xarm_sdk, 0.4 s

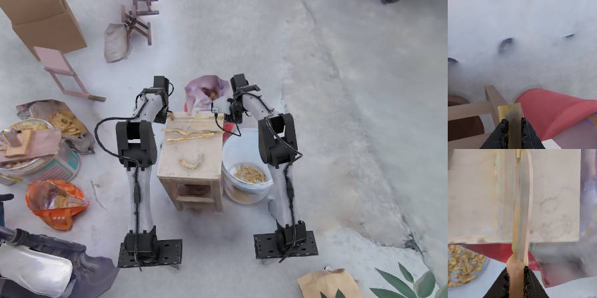R 531 -66 41, 29 33 -90, 96 -8 28, 11. L 569 243 25, 36 28 -89, 93 -16 33, 11. Camera -126 -10 874, 51 -3 -86, -6 -100 0
right.set_servo_cartesian([530.8, -65.5, 40.8, 162.5, -19.7, 91.4])
right.set_gripper_position(97)
left.set_servo_cartesian([569.0, 243.2, 25.0, 159.7, -18.2, 87.1])
left.set_gripper_position(96)

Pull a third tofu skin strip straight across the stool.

right.set_servo_cartesian([529.5, -73.3, 14.1, 165.1, -19.6, 89.6])
right.set_gripper_position(0)
left.set_servo_cartesian([566.8, 249.0, 20.0, 160.1, -19.0, 87.5])
left.set_gripper_position(0)
